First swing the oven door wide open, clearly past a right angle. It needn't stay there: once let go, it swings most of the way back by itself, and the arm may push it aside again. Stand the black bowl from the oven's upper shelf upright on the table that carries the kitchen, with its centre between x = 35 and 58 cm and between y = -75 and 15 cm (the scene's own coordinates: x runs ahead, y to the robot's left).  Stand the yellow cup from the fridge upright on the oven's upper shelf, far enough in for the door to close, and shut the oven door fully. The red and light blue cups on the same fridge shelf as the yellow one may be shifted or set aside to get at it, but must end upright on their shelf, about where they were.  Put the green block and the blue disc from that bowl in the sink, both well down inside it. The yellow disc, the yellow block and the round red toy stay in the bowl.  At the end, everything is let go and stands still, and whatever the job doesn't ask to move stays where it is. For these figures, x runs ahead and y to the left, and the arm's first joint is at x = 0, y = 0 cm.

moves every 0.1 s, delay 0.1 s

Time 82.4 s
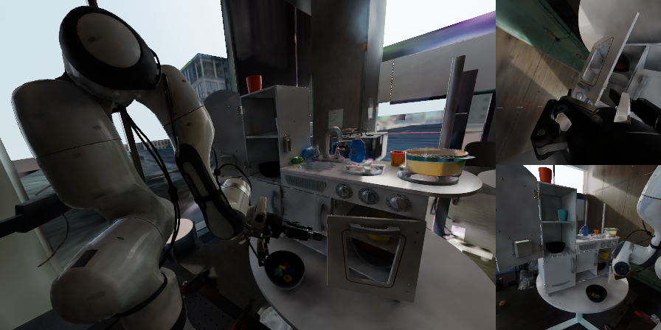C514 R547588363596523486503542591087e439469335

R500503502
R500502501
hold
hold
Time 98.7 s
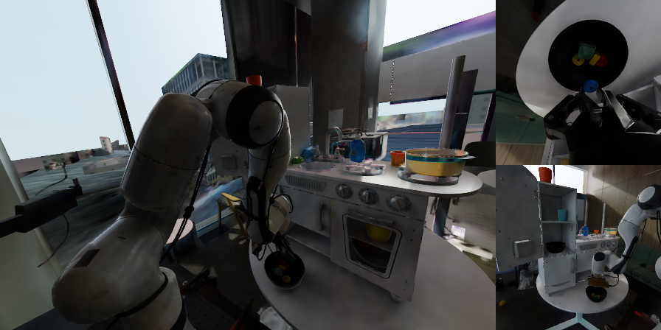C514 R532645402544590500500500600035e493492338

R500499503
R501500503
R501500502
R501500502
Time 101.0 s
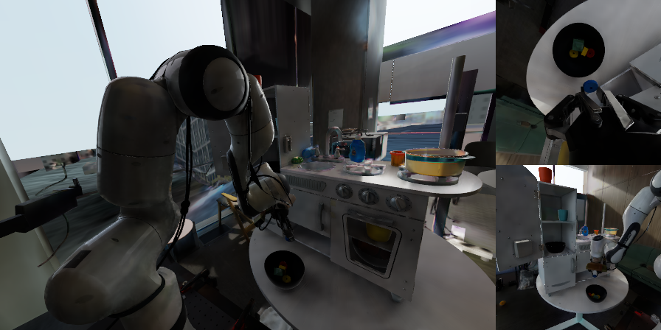C514 R534618405532595498504500600035e474478334

R492457480496500501490
R494454482496500502490
R495460484497500502490
R497447487497500504490
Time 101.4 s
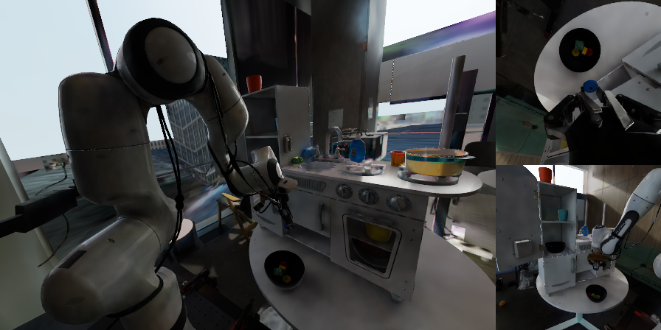C514 R534605404527596499504500600035e456472335

R496436488497500506490
R497424493499499507490
R499415499501499508490
R501413503504499508490
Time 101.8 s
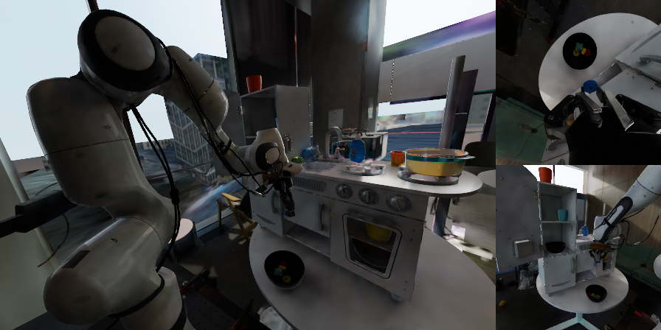C514 R535586403521598500504499600035e441470335

R501415505506499509490
R504419508509499510490
R506422511511499510490
R513429519511499511490
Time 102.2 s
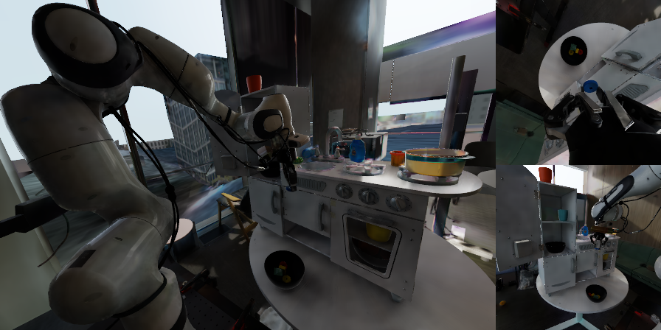C514 R539561406515598509504490599035e434469333

R519435526511498512490
R523454532508498512490
R527471536506498513490
R530485537504498513490
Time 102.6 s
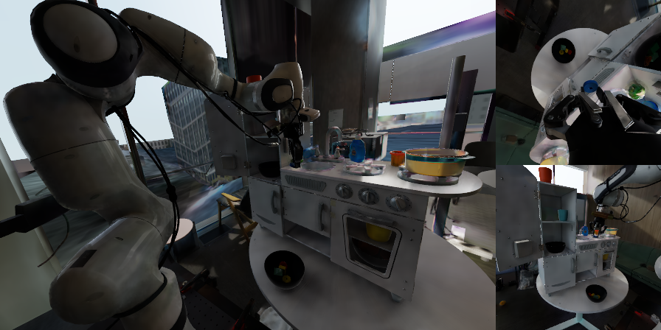C514 R545542413509598520503480598035e441469333

R523495527502499511490
R526501527499500510490
R527503529497501510490
R529503534496501509490
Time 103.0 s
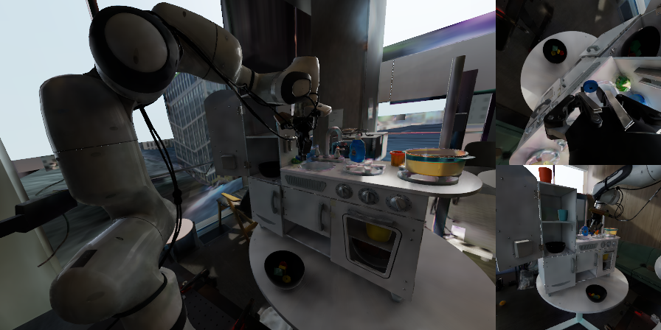C514 R554540421501597524502476597035e456471334

R523503527497501508490
R526506527497501508490
R529507527496502508490
R532506531496502508490
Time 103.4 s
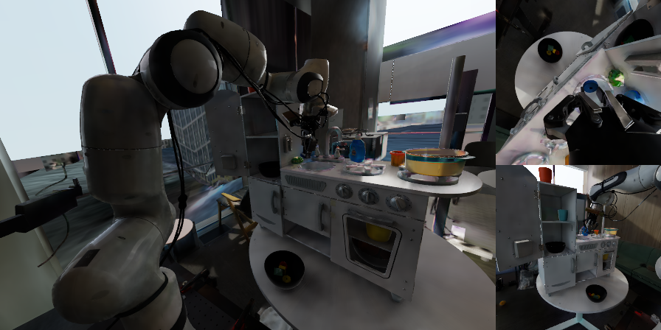C514 R561540430496597524503476597035e471477337

R525506525496502507490
R524516524497502507490
R524525523496502507490
R520526520496502506490
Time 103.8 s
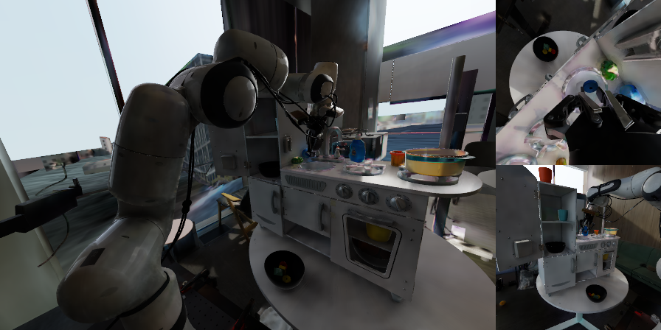C514 R568543438491597524503476597035e484486342

R514536516496502505490
R508542510496502504490
R504536503495502503490
R502533501495503501490
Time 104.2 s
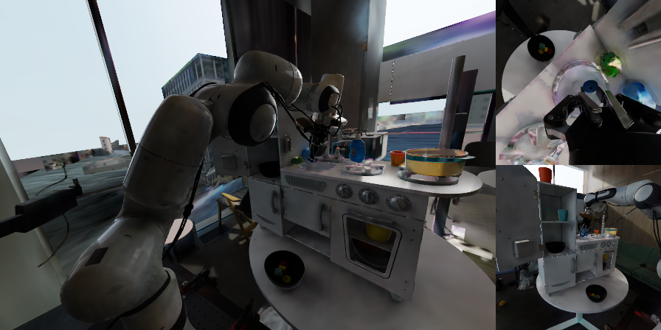C514 R572553442487596524503476597035e491493345

R501529501496503500490
R500528500496503499490
R498525498495502499490
R496525496495502499490
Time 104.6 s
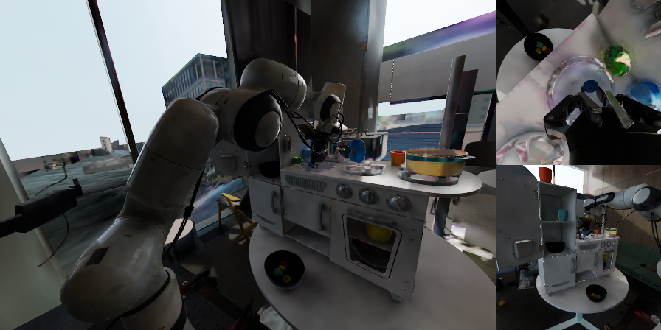C514 R573558444486596525504476597035e493495346

R496522496495502500490
R496521495495502500490
R497520495495502500490e497498504
R497520495495502499490
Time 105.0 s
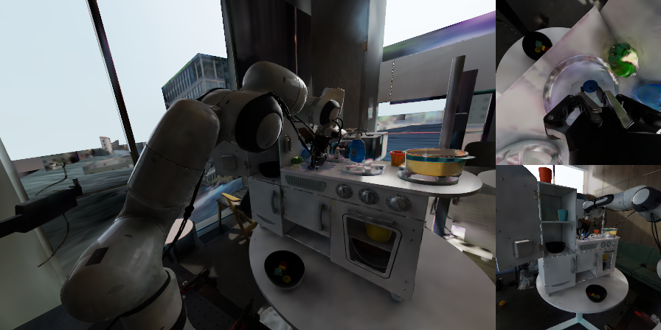C514 R573562444486596524504476597035e494495346

R497520495495502499490
R495519495496502500490
R495515494496502500490
R496513494496502500490
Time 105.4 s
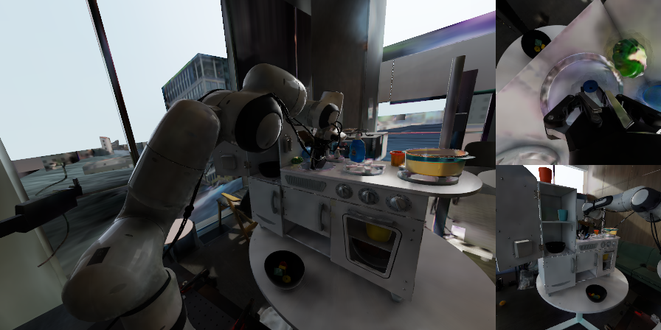C514 R573565445487596524504477597035e494496347

R496510494496502500490
R495509494496502500490
R495509494496502500490
R495509494496502500490
